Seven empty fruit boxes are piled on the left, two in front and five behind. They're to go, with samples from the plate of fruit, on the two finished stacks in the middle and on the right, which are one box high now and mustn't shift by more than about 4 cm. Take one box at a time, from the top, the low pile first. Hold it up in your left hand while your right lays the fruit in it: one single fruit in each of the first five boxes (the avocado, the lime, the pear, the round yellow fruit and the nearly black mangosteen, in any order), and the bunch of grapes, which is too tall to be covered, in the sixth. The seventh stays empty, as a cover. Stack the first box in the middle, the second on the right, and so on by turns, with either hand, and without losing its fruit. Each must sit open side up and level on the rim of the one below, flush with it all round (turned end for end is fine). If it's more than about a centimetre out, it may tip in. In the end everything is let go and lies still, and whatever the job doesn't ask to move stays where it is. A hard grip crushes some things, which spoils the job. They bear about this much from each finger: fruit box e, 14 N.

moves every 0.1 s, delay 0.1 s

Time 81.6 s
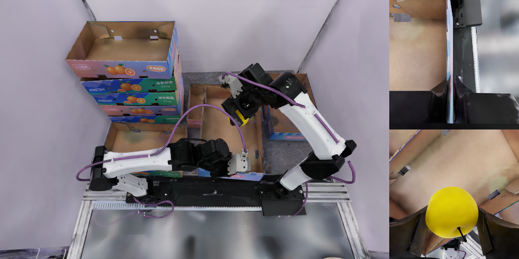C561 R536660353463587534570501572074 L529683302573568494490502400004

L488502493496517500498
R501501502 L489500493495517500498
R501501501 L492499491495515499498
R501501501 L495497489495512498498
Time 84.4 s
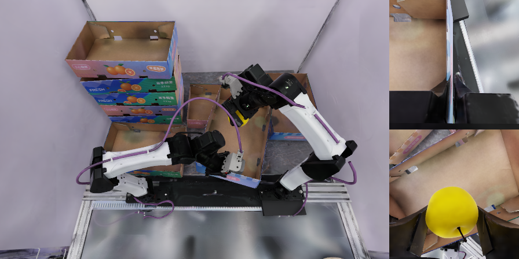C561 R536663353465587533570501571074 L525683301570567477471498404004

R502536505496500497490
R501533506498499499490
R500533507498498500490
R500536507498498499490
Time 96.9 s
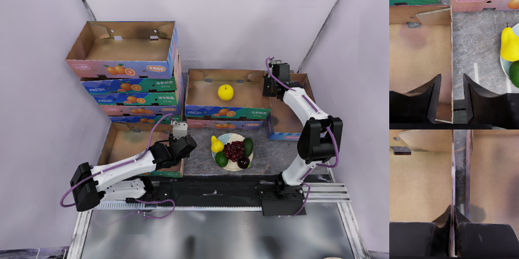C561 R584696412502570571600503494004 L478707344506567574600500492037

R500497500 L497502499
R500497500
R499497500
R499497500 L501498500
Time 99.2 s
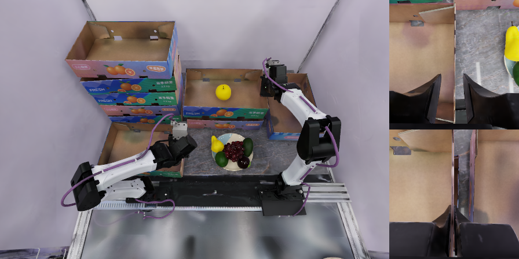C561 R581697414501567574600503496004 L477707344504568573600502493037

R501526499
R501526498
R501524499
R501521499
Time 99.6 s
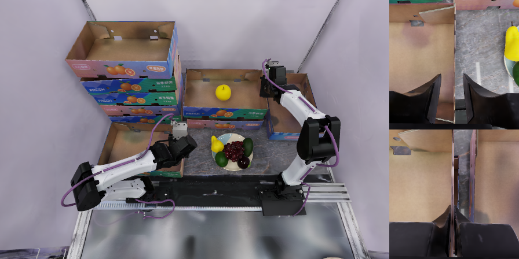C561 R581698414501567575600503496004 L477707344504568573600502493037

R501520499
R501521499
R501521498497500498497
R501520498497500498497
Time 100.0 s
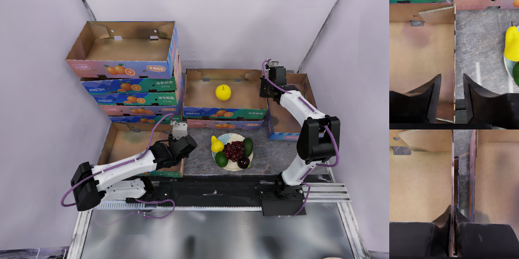C561 R581699414501566575600503496004 L477707344504568573600502493037

R500514499
R500505500
hold
R500497501
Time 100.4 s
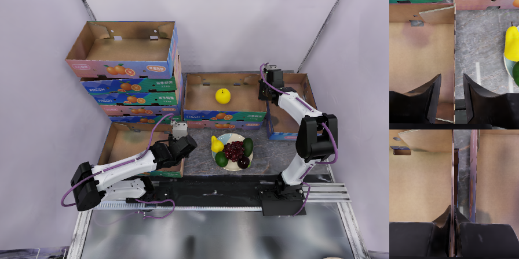C561 R581704414502568573600502496004 L477707344504568573600502493037

R500498501
hold
hold
hold
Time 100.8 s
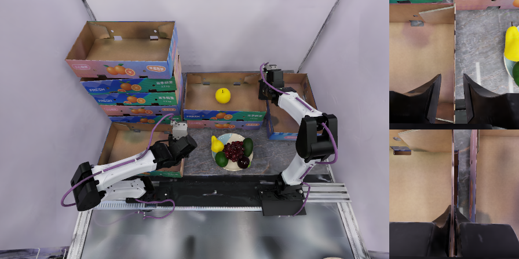C561 R581703414502568573600501496004 L477707344504568573600502493037

R500499499500500501527
R500499499500500501527
R500493498500500500523
R500489497
R500474494
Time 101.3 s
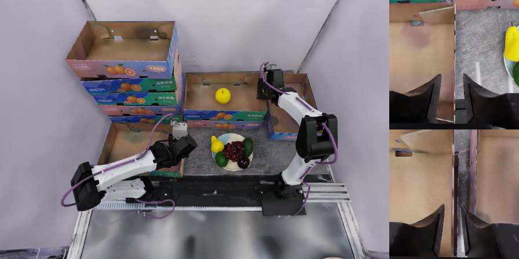C561 R581703414502567574600502496030 L477707344504568573600502493037

R500458492
R500444490
R500438486
R495450472498497500500
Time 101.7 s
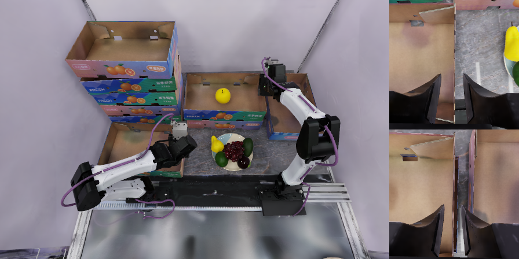C561 R581694415502567575600502496030 L477707344504568573600502493037

R490465460495494500500
R482482451492492499500
R477490449492490499500
R481497458492491499500
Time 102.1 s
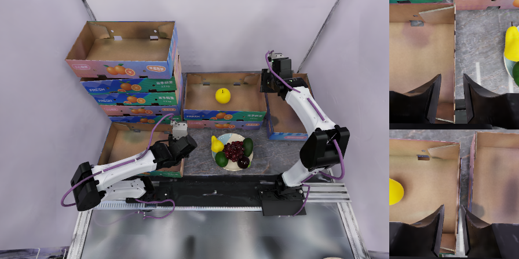C561 R577681407499566575600502500030 L477707344504568573600502493037

R481507458491490498500
R480513458490489497500
R477516455490488497500
R474514454490488497500
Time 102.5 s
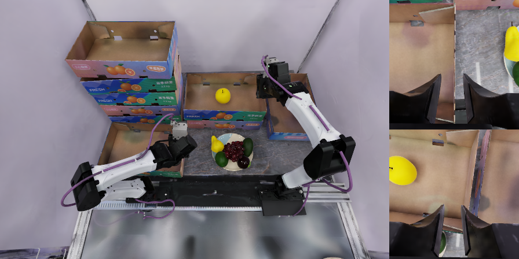C561 R570680397492569572599501510030 L477707344504568573600502493037

R475512455491488497500
R475514455491488496500
R474518456490488495540
R474521458489488495540
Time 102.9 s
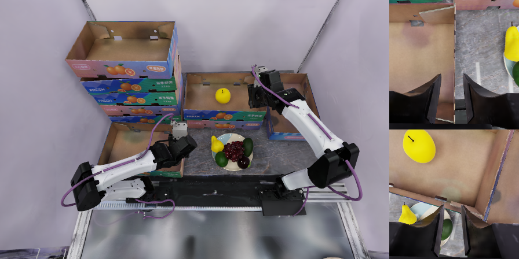C561 R559683385483573567597501524036 L477707344504568573600502493037

R474521460489488495534
R486517470491493495508
R486518471490493495505
R484519471490493494500
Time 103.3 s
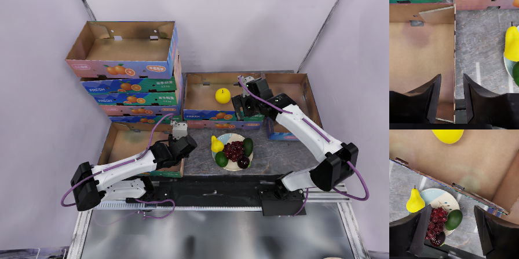C561 R549687376477577559593499537075 L477707344504568573600502493037

R478523467488491494500
R474528466487490493500
R475532467486490492500
R479530470486492492500
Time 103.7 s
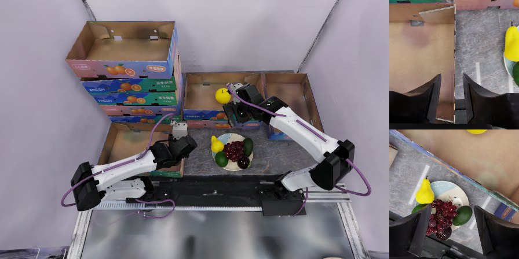C561 R540690369473581551588499548076 L477707344504568573600502493037

R478529472486492492500
R480525476487492492500
R480521479488493493500
R484513484491495495500
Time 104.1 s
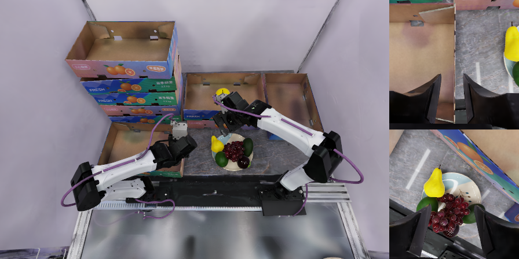C561 R531699362474588540582498558076 L477707344504568573600502493037

R487508486492496497500
R491506487493497497500
R492506488493497497500
R493506489493497497500
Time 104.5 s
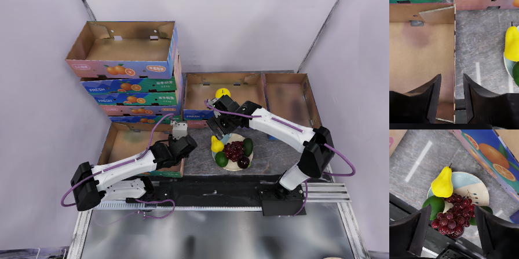C561 R526702359474590534578499562076 L477707344504568573600502493037

R495506489493498497500
R496505490493498497500
R496505489493498497500
R496505489493498497500
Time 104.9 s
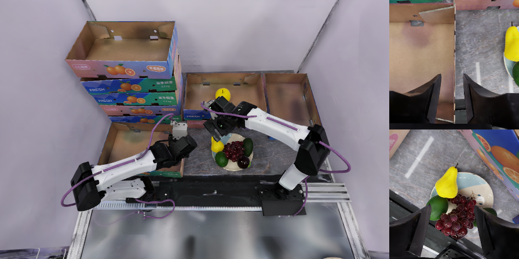C561 R523704358474591531576500565076 L477707344504568573600502493037

R498504490494499497500
R500503492495499497500
R502501493496500497500
R503500494496500497500
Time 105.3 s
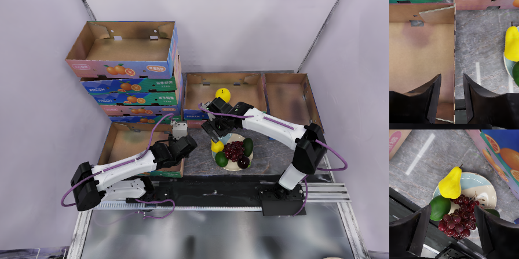C561 R521705357474592529575500566076 L477707344504568573600502493037

R503500494496500497500
R504500494496501497500
R504501494496501498500
R503502495497501498500
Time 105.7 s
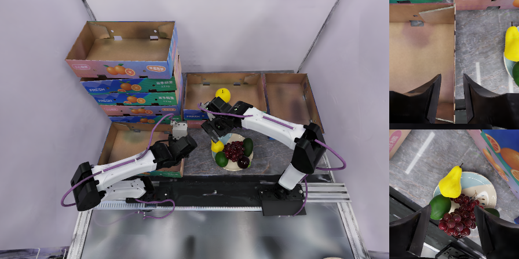C561 R522705357475593528575500566076 L477707344504568573600502493037

R502501497
hold
hold
hold
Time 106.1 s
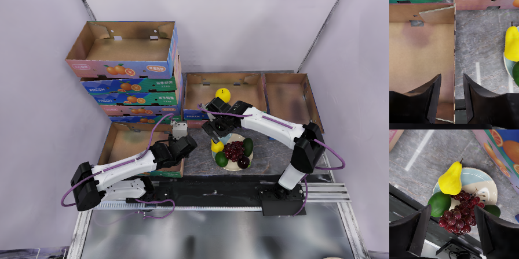C561 R523705355478594526576500565076 L477707344504568573600502493037

hold
R499514498 L500508502
R498529496 L501515503
R499539495 L502521504
R498547496 L500531504
R494546501502500503500 L499537504
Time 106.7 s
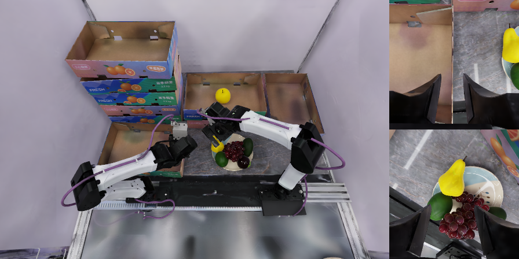C561 R523713353478595524575500566076 L478709345505567574600500493037

R492539504503501503500 L499533504
R492538506503501503500 L500532504
R490537508503501503500 L501533505
R492537509503500503500 L501529504
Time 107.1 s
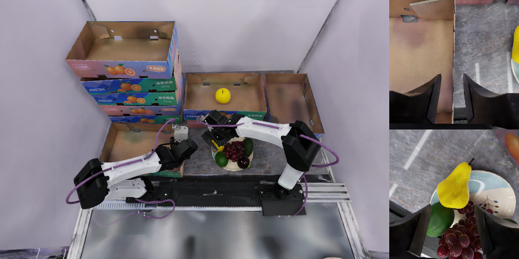C561 R522724353478594524575501566076 L478718346504568573600501494037

R494537507 L500524503
R497525506 L501513502
R497514505502500502500 L500508501
R499506504 L497509499
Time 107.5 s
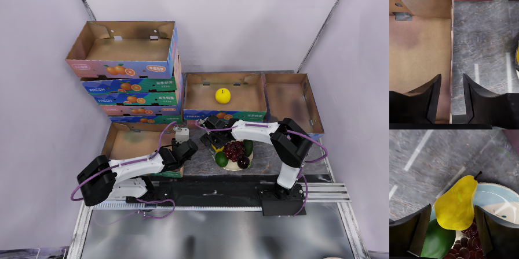C561 R520733354477594525576501565076 L479722347505567574600500494037

R501505502 L495510498
R503506501 L494511498499501503464
R504506500 L494511497498501503464
R504506499500500499460 L495508498498501503477
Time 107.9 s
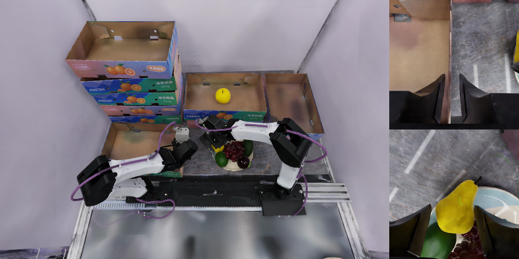C561 R519734355475593526576502565076 L479722347505567574600499493013

R504505500500500499460 L496505498
R502502501501500500460 L496497498
R502502501501500500460 L497489498
R502498500500500500460 L496485498
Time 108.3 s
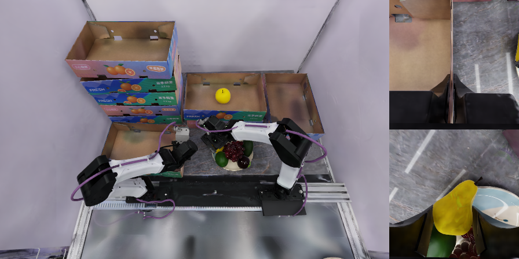C561 R519735355476594526576502565060 L479723347505567574600500492004

R502494499500500500460 L497481498
R504480497 L498483499
R506465495 L499485501
R506466495 L499487502
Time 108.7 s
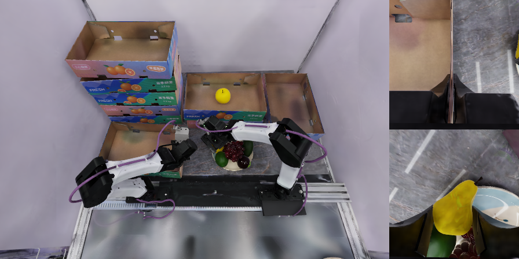C561 R520734354476594525576502565060 L478721346505569572600501492004

R504453496 L500488502
R503447497 L501487503
R503449497 L501487504503499499497
R503444498 L502488504503499498498
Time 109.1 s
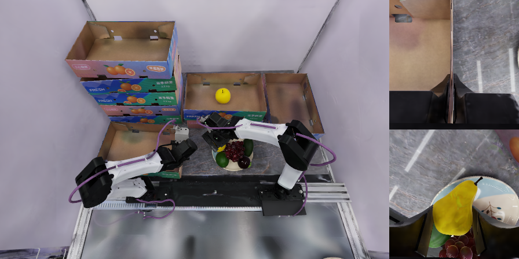C561 R521725354476594525576501565060 L477721346505570572600502492004

R504446497 L500492503
R504447497 L499496502
R504456497 L498499501
R505461496 L498499501
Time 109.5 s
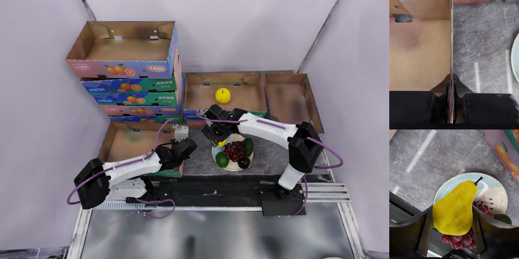C561 R520713354475593526575502566060 L478718346506568573600500492004

R506465495 L499499502
R505466496 L499499502
R504467497
R503470497
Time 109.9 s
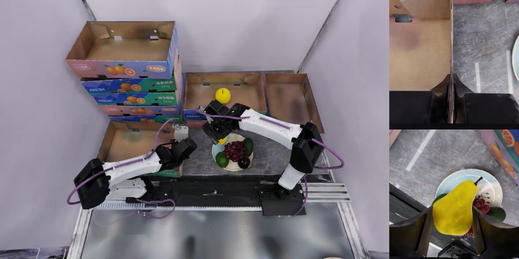C561 R521707354477594525575501566060 L478718347505568573600501492004

R503472497
R503472498
R502473498
R502473498
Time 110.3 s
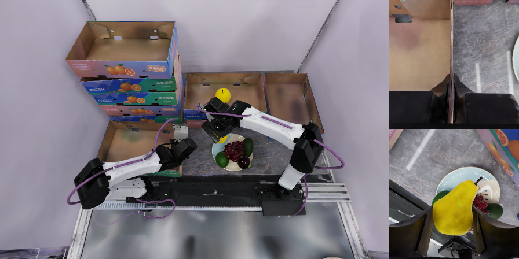C561 R521703354477594525575501566060 L478718347505568573600501493004

R502476498
R502479498
R502482498
R502483498
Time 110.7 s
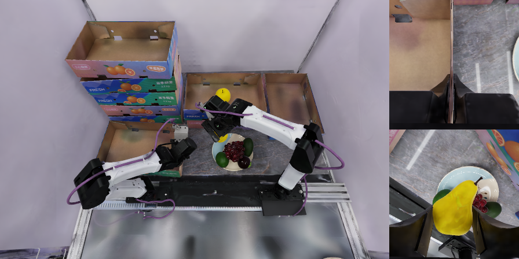C561 R521701354477594525575501566060 L478718347505568573600501493004

R501483499
R501483499
R501484499
R501487499
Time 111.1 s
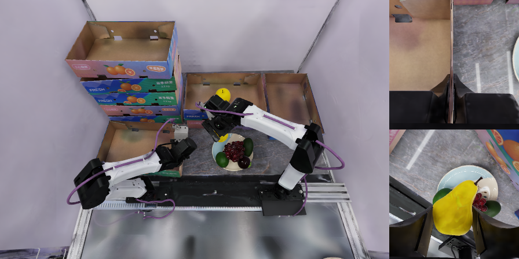C561 R521700354477594525575501566060 L478718347505568573600501493004

R501493499
hold
R500503500
R499503500
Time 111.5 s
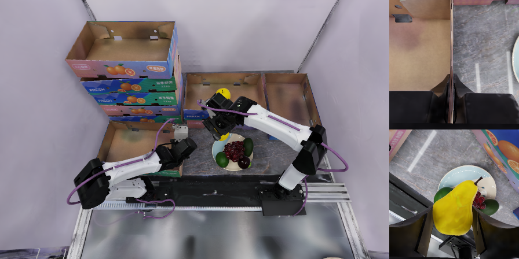C561 R522696353475593526575501566060 L478718347505568573600501493004

R499503500
R499503501
R499503501
R499503501
R499503501
R499503501
R499503500
R497495501501498500490 L511492496501501500498
R495487502501497501490 L522483493502503500498
R494478504502495502490 L530478485502505501498
R495473504503493503490 L531479477501507501498
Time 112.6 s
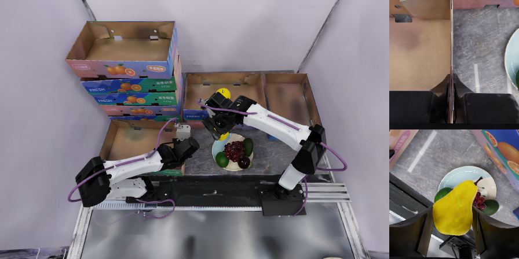C561 R520695354474593527576502565060 L483714347508566574600499490004

R498473503502492502490 L525484472500506503498
R500475502502492501490 L521487470499506505498
R501479501501492501490 L515490474499505505498
R502482502501493500490 L515489473499505505498
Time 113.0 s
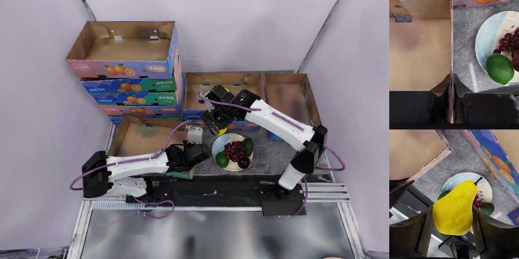C561 R518686356469590529572503569060 L496707339517565574598497480004

R502484502501493500490 L514488472499506505498
R501482503501493500490 L517486470500507505498
R500482501502493501490 L517485468500508505498
R499481500502493501490 L515485468500508505498
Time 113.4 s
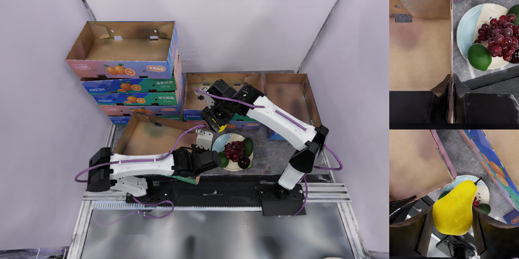C561 R517680356465589529569504573060 L505701331524565572596497471004

R499484499502494500490 L512487469500508506497
R496483498502494500490 L509486468501508506498
R493484496502493500490 L507486466501509506498
R493485495502493500490 L504487468501509506497
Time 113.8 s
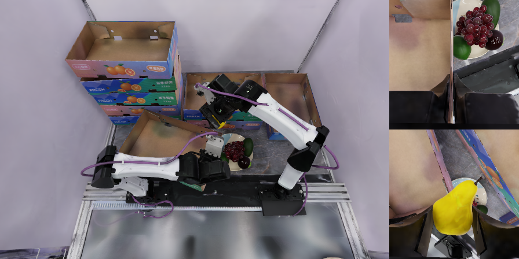C561 R515674357462588530567503575060 L514695321532565569592496461004

R492488492502493500490 L502487467502510506498
R492491490501494500490 L500488465502511506498
R493494491501494499490 L497491468502510506498
R492494492501495499490 L496492465502512506498
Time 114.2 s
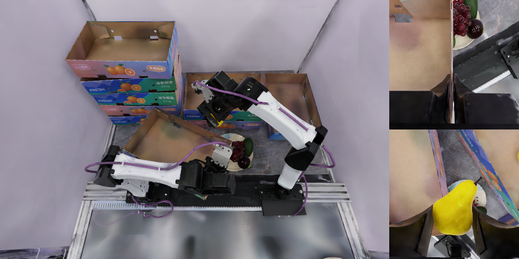C561 R513670356460587530564503577060 L519689309540565564586496450004

R491493492501495499490 L494494464502512506498
R493493493502495500490 L493496468503511505498
R492492492502496500490 L492497466503513505498
R493491492502496500490 L491497465503514505498
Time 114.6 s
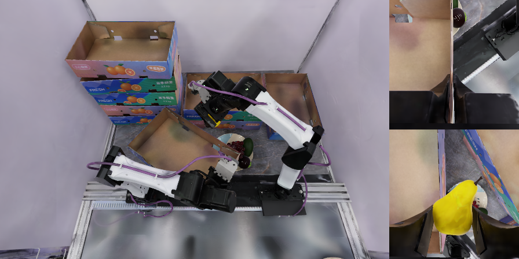C561 R510668355459586529562503579060 L521686297548565558579497438004

R493491493502496500490 L491498473503511505498
R493493493501497499490 L492497470503514504498
R495496494501497499490 L491499472503514505497
R496498495 L491501477504513505498
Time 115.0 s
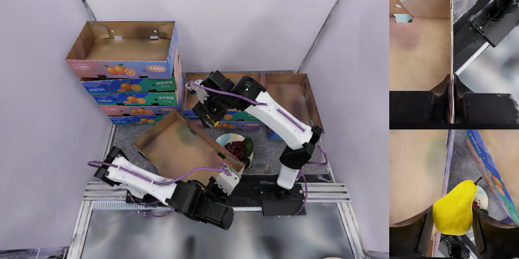C561 R508665353457586528559503580060 L521684287556565552570496429004

R497498495 L493500477503516505497
R497497496 L494500480503516504497
R496496497 L495500480502517504498
R497496497 L495500478501519503498
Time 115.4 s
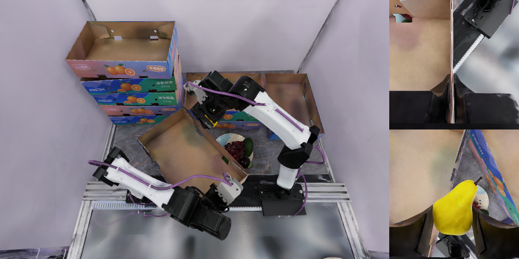C561 R507665352457586528558503581060 L521683281560565547561500421004

R497497497 L495500480500520503497
R498497497 L494500483500519503498
R498498497 L494503485500522503497
R499498498 L494506485501524504498
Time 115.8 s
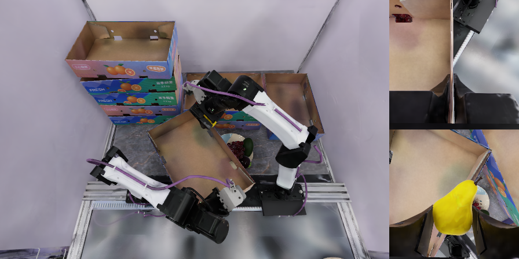C561 R505664351456586527558504582060 L522681277567564538549500413004

R499499499 L494508487501520504498
R499498499 L495506488500521503498
L497506490500521503497
R499498500 L497507493500522503498
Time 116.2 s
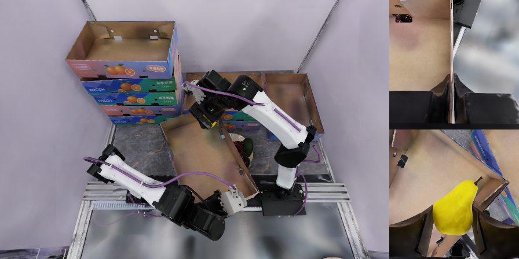C561 R505664351456586527558504582060 L522681273571565527534501406004

L498505493500522502497
L497505492500518501497
L496505492499514501498
L496505492499510501498
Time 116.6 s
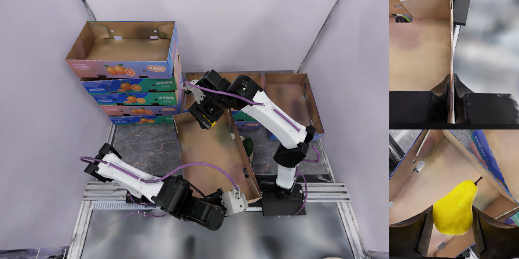C561 R505663351456586527558504582060 L523681273574566517520502402004

L496505494499507501498
L495506495499505501498
L495506495499504501498
L495504496499503501498
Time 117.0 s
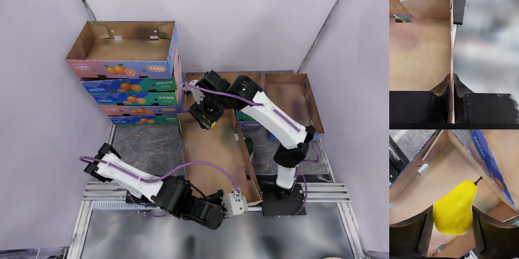C561 R505663351457586528558502582060 L522681273574566513516502401004

L497501497
L499500497
hold
hold
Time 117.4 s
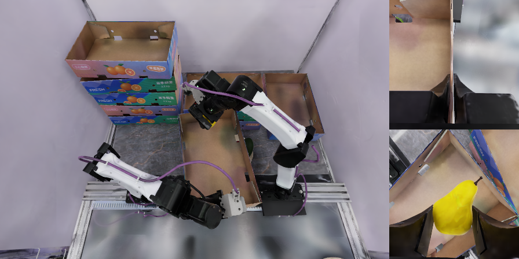C561 R505663351457586528558502581060 L522682272574567511514501401004

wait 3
R500515500499499497490
R501530500498499495490
R501538500497499494490
R502540500497499495490
R500532502499499498490
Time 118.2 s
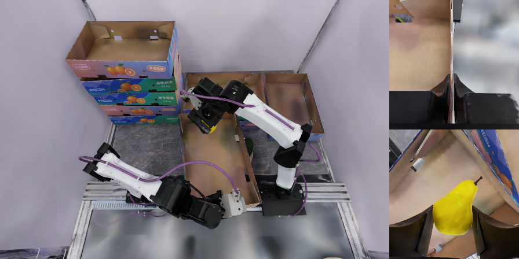C561 R506673351464590524558501581060 L522682272574567511514501401004

R500531502500499499490
R500533503500499499490
R500535503500499499490
R500522504
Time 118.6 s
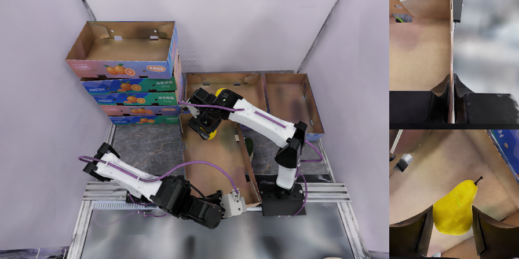C561 R507688350472594519558501581060 L522682272574567511514501401004

R500514504502499503490
R499508505503499504490
R501507504503499504490
R502504503503499503490
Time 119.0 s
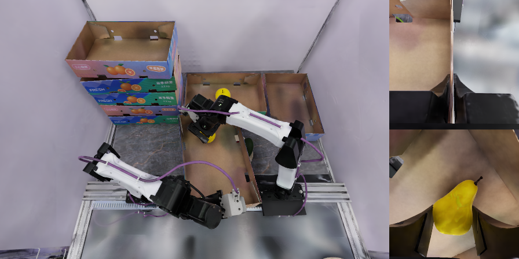C561 R506695350473595518558501581060 L522682272574567511514501401004

R502501503502499503490
R502500503502499502490
R502498503502499502516
R502497503502499502516
